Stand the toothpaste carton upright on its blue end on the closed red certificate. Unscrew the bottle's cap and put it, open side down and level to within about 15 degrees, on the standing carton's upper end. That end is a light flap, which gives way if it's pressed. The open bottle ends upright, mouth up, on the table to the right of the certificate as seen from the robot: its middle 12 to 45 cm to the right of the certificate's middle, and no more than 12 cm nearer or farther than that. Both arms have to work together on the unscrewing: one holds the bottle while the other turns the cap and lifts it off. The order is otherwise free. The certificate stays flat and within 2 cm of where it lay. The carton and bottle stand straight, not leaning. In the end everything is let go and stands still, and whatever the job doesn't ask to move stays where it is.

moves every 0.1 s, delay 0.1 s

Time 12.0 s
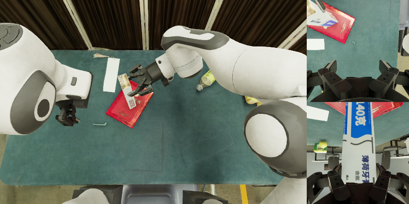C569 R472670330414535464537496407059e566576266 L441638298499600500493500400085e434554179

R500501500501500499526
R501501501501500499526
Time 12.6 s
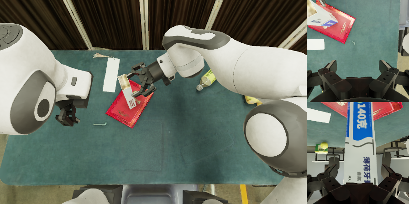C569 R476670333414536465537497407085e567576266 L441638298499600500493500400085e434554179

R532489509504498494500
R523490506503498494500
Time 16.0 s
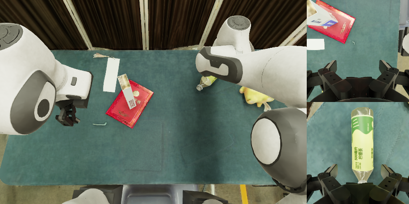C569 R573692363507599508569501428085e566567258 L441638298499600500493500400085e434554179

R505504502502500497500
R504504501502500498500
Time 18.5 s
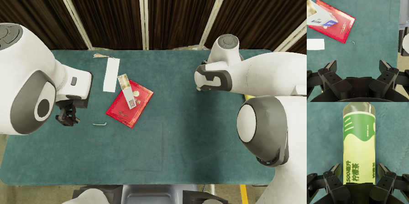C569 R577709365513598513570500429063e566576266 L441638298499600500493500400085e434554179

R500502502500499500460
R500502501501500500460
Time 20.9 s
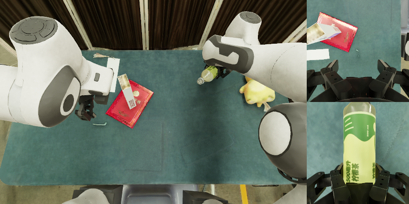C569 R569690359487599493566503425055e572570259 L457638302500600501486501401078e434551186

R486488489494501509490 L519500507
R486490487494501508490 L519500507500502500500
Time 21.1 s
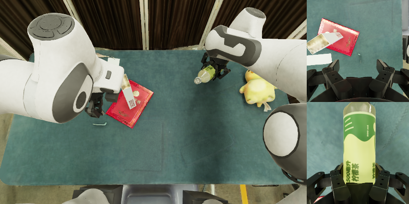C569 R566687356478597487565504424055e573569259 L463639304499600501484500401075e434550189

R476491481491502511490 L523500507500503499500
R482490484492501510490 L522500506
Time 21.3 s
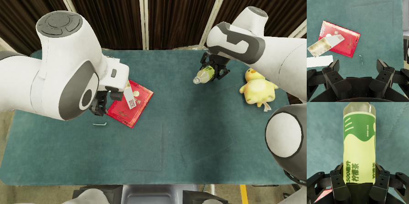C569 R560686352471594481564504423055e574569259 L467638305500600501481501402075e435549191

R486488487494502509490 L521501507499501500494
R478489480491502511490 L521499508500502500494
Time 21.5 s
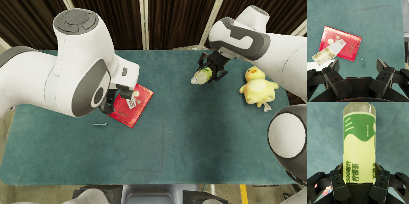C569 R558684350465591478562505422055e575569258 L470639306500600500481500402073e435548194

R479491482492501510490 L523500507
R481490485493502509490 L523500506500502500500
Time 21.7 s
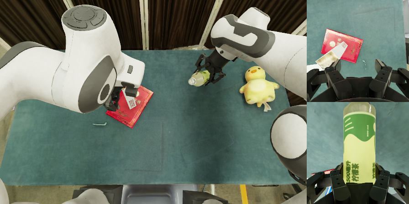C569 R552682346457586472561505421055e576569258 L476638308499600501479500402069e436548197

R477490480492502512490 L522500507500503499500
R480492482493501510490 L521500507500503499500
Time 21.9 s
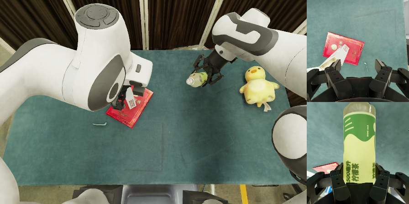C569 R547680342449580468559505420055e576569258 L480638309500600501477501403069e437547200

R480494483493502509490 L524501507499503500494
R476492480491502512490 L525500508499503500494
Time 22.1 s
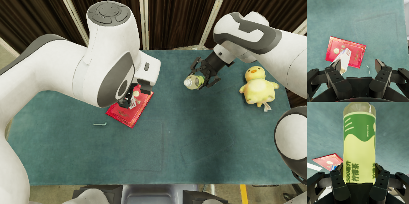C569 R544679339444575465558506419055e577569258 L484639310500600500474500403067e438546203

R480493482492501510490 L522499507
R483495484492502510490 L522501506500502500500
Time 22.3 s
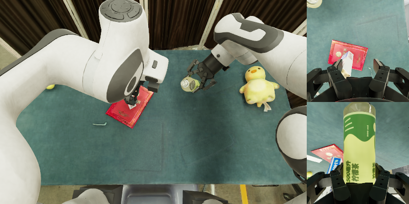C569 R539677335438568461557505418055e578570258 L490639312500600500473500404063e439546206

R476492480490502512490 L525501508500503500500
R483496485493501509490 L521501506
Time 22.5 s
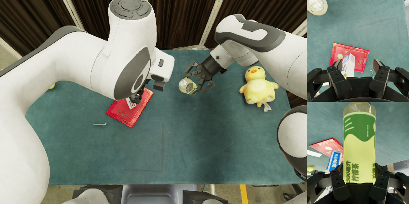C569 R534676331431559458555504416055e579570259 L495639313500600500470500405063e441546210

R485499487493501509490 L521504507500502500493
R480498483490503513490 L523504509500503500493
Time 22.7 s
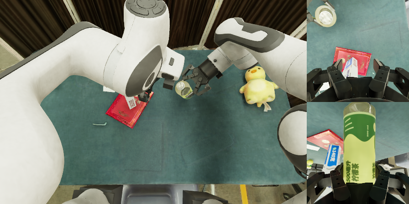C569 R531675329428553456554504416055e580572260 L498639314500600500469500405061e442546213

R477505480488503516490 L534507510500504500492
R481511484489503515490 L535510511500504501500
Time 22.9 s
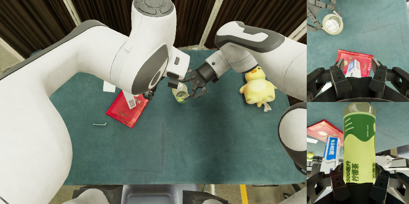C569 R526677324421540454551502414055e582575262 L506641316500600500466500406055e444546217

R490504492493501509490 L517506507
R495508495495500507490 L514505506500501500500
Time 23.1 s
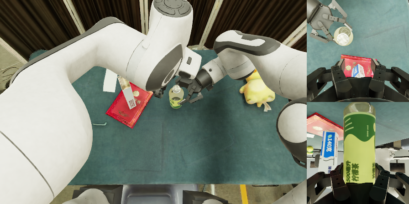C569 R523679322417530453550501413055e584579264 L511643318500600500464500407053e445547222

R494509495495500507490 L515506505500502500500
R492515493493501509490 L520509506
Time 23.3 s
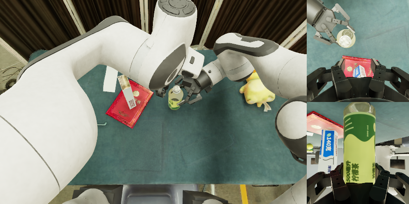C569 R521681321416524452550500413055e586583266 L513644319500600500463500407053e447547224

R497510497496501505490 L512506504
R501501500 L507503504500501500494
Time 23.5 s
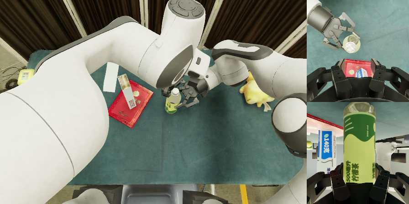C569 R520685320414518452548500412055e587586268 L517646319500600500462500407053e448548227

R501498501 L507503503500502500494
R499502498 L510506503
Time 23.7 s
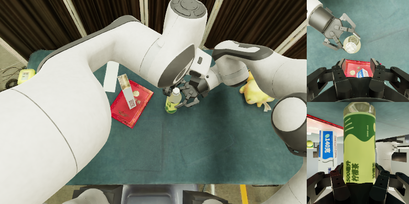C569 R521684320414519452549500413055e587587269 L518646320500600500461500408047e448548228

R500504498 L509505503
R501503499 L507503503
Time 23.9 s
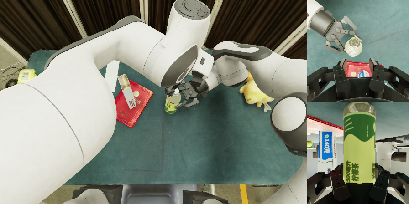C569 R520685320414519452549500413055e587587269 L520647320500600499461499408047e449548230

R501502499 L506503503501501500500
R501503499 L507504502
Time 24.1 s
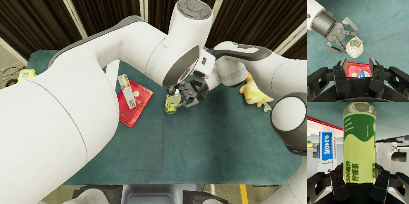C569 R520686320414519452549500413055e587587269 L521648321500600500460500408047e450549231

R501504499 L507504502
R501502499 L504502502
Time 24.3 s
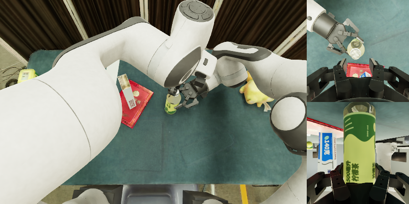C569 R520686320414518452548500413055e588588269 L522649321500600500460500408047e450549232

L501500502
hold
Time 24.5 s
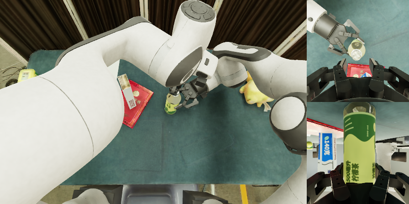C569 R521686320414518452549500413055e588588269 L523649321500600500460500408047e450549232

hold
L502512501
L504524501
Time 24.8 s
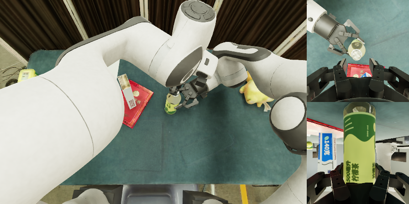C569 R521686320414518452549500413055e588588269 L523649321500600500460500408047e451549233

L505529501
L503522501
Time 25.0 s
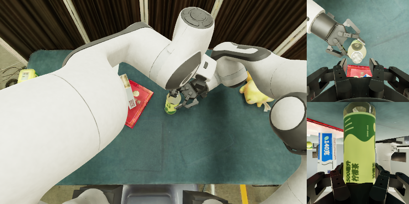C569 R521686320414519452549500413055e588588269 L524657321500600500460500408047e451550235

L500510501
L500507500
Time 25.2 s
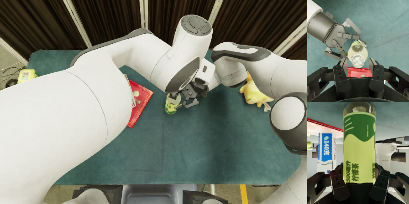C569 R521686320414519452549500413055e588588269 L524659321500600500460500408047e452551237

L500505500500501500460
L501503501500501500460
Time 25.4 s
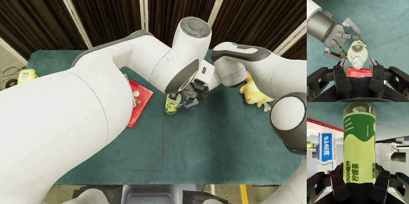C569 R521686320414519452549500413055e588588269 L524660321500600500459500409043e452551237

L501501501500500500460
L501502501500500500467
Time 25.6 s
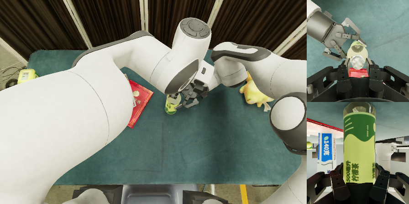C569 R521686320414519452549500413055e588588269 L524660322500600500459500409026e452551237

L500502500500476500475
L500501500500455500475
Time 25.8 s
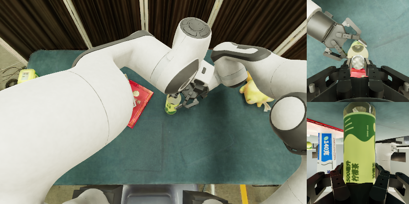C569 R521686320414519452549499413055e588588269 L524660322500600500473500404026e452551237

L500501499500470500475
L500501499500468500490
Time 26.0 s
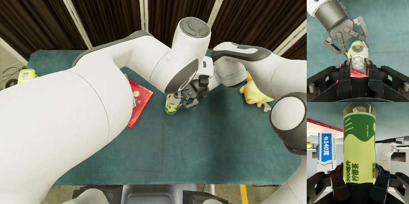C569 R521686320414519452549499413055e588588269 L524660322500600500499500400026e452551237

L500500499500454500490
L500500499500469501490
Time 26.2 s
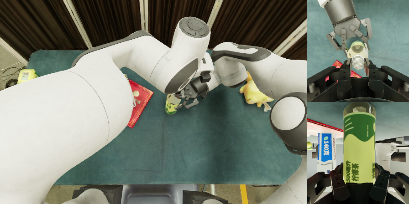C569 R521686320414519452549499413055e588588269 L524660322501600500533500406026e452551237

L500500499500468501490
L500500499500454500490
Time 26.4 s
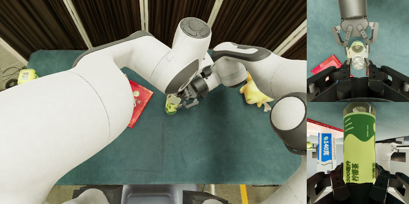C569 R521686320414519452549500413055e588588269 L524660322500600500554500416026e452551237

L500500499500470500490
L500499499500469500490
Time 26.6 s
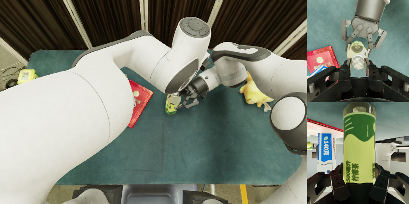C569 R521686320414519452549500413055e588588269 L524660322500600500574500432026e452551237

L500499499500454500490
L501499498500470501490
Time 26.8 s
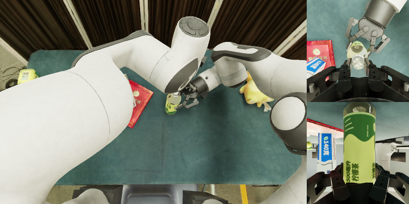C569 R521686320414519452549500413055e588588269 L523659322500600500592500462026e452551237

L501501498500468501490
L501501499499454500490
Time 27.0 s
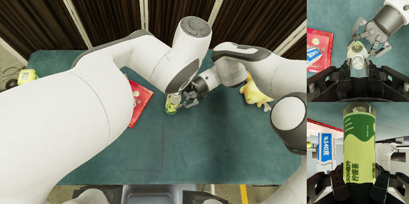C569 R521686320414519452549500413055e588588269 L523659322500600500599500483026e453551237

L501502498499470500490
L501502498500469500490
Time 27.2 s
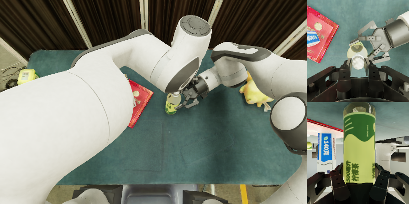C569 R521686320414519452549500413055e588588269 L523659322500600500600500509026e453551237

L501501499500454500490
L501501498500469500490
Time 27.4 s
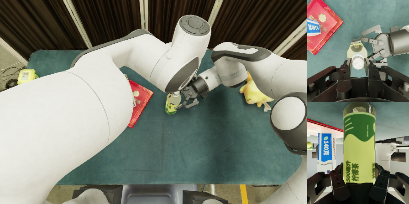C569 R521686320414519452549500413055e588588269 L523659322500600500591500542026e453551236

L501501498500468500490
L501501498500455500490
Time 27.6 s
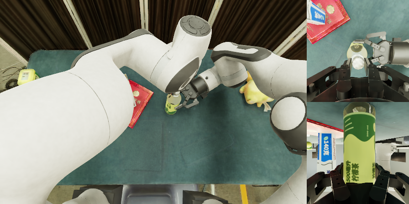C569 R521686320414519452549500413055e588588269 L523659322500600500578500562026e453551236

L502501498500470501490
L502496498500492500490
